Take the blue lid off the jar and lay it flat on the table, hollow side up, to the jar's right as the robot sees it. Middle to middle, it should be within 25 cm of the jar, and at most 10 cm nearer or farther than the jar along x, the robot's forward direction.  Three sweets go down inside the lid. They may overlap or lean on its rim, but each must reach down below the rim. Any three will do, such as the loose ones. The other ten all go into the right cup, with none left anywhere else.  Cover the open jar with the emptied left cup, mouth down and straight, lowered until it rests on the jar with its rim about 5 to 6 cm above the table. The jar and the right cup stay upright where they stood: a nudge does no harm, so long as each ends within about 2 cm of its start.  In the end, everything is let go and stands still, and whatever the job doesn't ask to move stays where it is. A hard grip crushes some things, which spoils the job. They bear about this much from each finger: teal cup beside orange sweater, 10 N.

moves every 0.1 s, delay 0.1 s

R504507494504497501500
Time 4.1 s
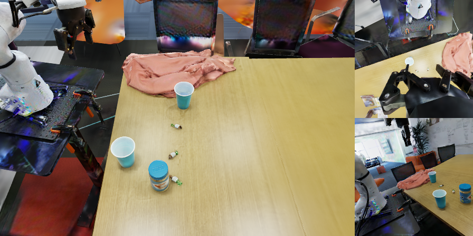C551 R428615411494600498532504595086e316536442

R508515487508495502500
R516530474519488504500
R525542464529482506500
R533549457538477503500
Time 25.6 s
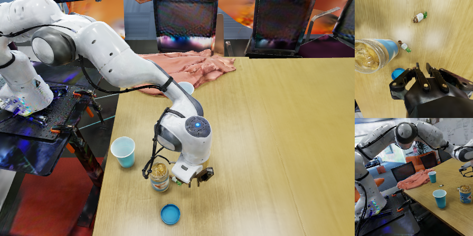C551 R517717352502600497600498503032e425599410

R493483569504556501505
R483481569504556501500
R473483564504555500500
R466485560503554500500
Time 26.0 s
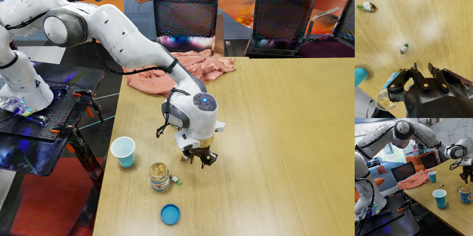C551 R521715372500600497587498450041e427594423

R465491546503541500500
R467496533504528500500
R474497519504516499500
R479496508504510499500
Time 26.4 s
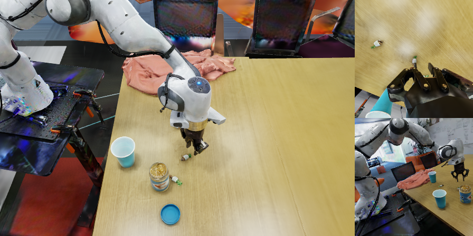C551 R516714385500600497562498422041e427587434

R484495504504506499500
R487494504504504499500
R490494506504503499500
R491494507504502499500
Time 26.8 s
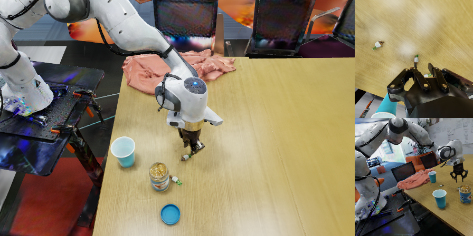C551 R514714385500600497558498418041e426585435

R491495506503501500500
R493497505
R495499504
R498501503
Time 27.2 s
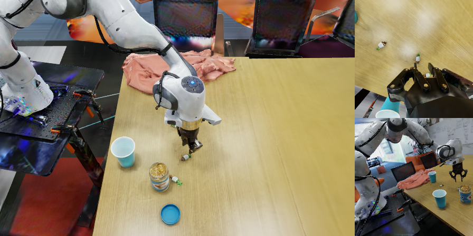C551 R512712386500600499556499417041e425583435

R500502501
R501502500
R502502499
R502501498
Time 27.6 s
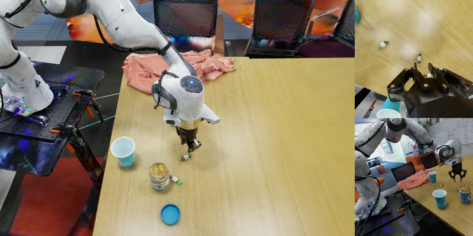C551 R511712387500600500557500418041e425582436

R502501498
R502501498
R502501498
R502501498
R502501498
R502501498
R501510499500503500500
R500519499500506500500
R500534500500509500500
R500547499499511500500
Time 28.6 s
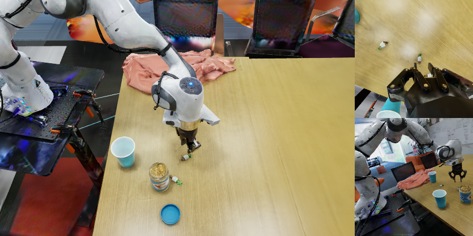C551 R511714387500600501555501416041e426583435

R502551499499510500500
R504551498499508500500
R507539498499505500500
R508529498499503500500
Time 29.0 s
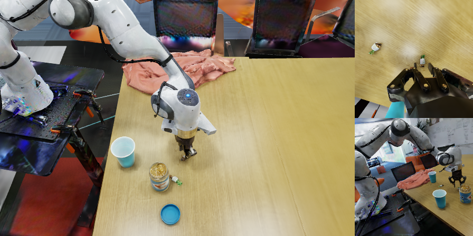C551 R509727388500600501549501413041e428591435

R509516498
R509509499
R508504499
R506503500
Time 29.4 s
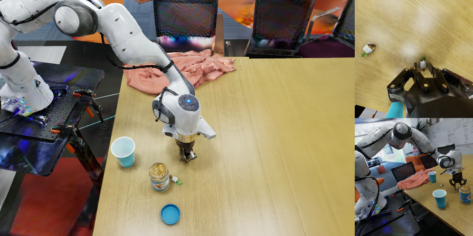C551 R510732387499600500548501413041e429595434

R505504500500503499460
R504504500500503500460
R503504500499502500461
R502503500499501500470
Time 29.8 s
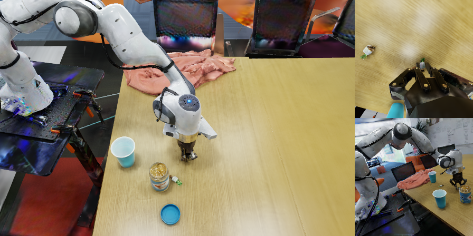C551 R511732387500600500547500412025e429596434

R501502500499500500479
R500502500500500500482
R499496499500500500482
R499490499500500500482
R502476491
R506463483
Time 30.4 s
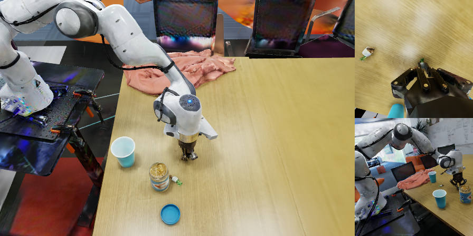C551 R512732387501600500546500411018e429596433

R511463469500493501490
R513468459501485502490
R510476450501470503490
R507484444501458503490
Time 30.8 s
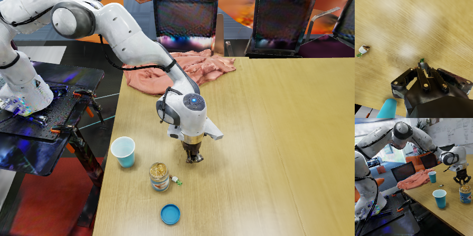C551 R516724378502600498552498415018e429596429

R500491442501449503490
R495496443501445502490
R490497445501444502490
R488495446501443502490
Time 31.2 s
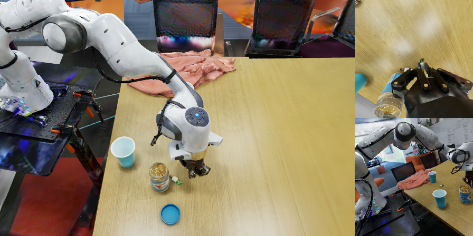C551 R516721360502600499585498448018e427599417

R485493448501443503490
R482492450501442503490
R474493455501442502490
R467493459501442502490
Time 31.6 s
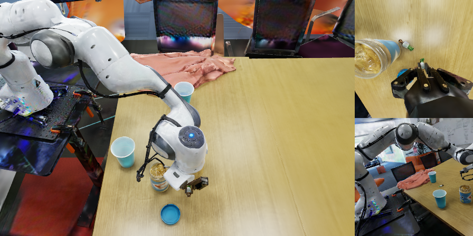C551 R511721343502600499600498501018e424602405

R464498467501445502490
R464499473500448502490
R473504485500461501490
R480509495500473501490e492491488
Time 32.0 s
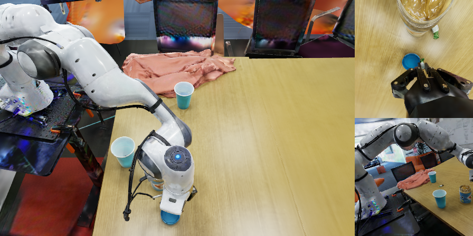C551 R502723329501600500587499549018e419602396

R488508503500484501490
R493507506500490501490
R496503506499493501490
R496500505499494501490
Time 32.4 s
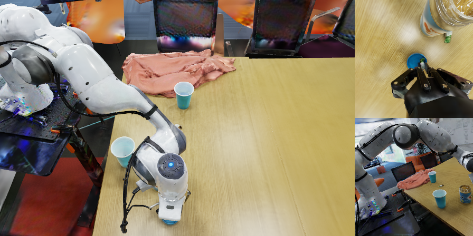C551 R498726328501600501579498561018e418602393

R496498504499495501490
R496497503499495501490
R496497503499495501490
R496497503499495501490
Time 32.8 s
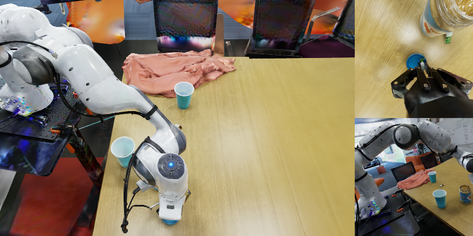C551 R498727328501600501579498562018e418603393

R496497503499496501490
R496496503
R497495503
R498494502
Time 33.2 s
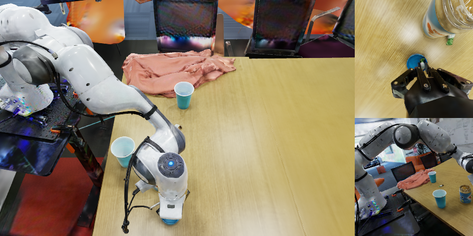C551 R498727329501600500576499565018e418602393

R499495502
R499498501
hold
hold
